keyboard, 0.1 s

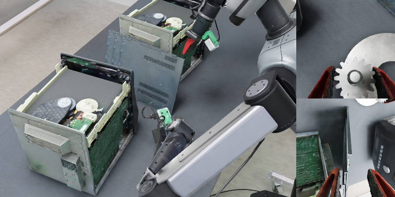R 144 740 1070, -40 91 -13, -53 -34 -78, 32. L 52 987 873, -23 73 64, 94 0 34, 42. Camera 1015, 0 68 73, 100 0 0

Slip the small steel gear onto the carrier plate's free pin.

R> x1 L> f1 x42
